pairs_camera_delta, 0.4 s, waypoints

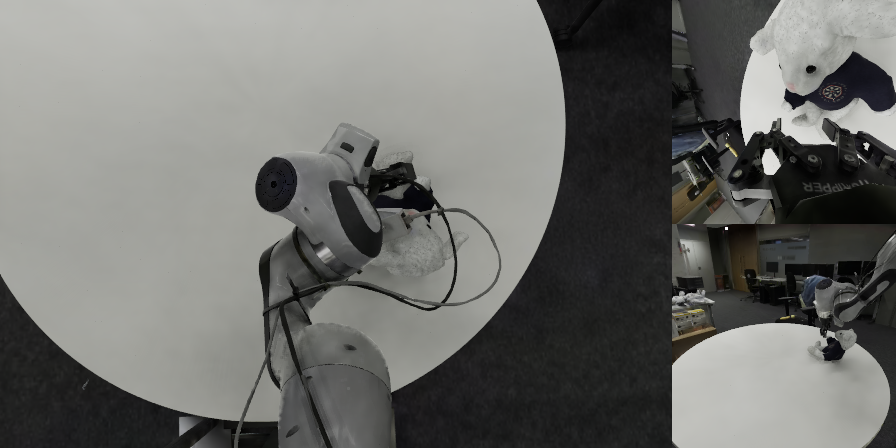R 93 -67 1097, 50 -6 86, -82 30 49, 72. Camera 1243, 0 -13 -99

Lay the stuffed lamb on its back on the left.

position x=+40 y=-12 z=+22 rotation rx=-8.6 ry=-22.8 rz=+18.6 grip=-1
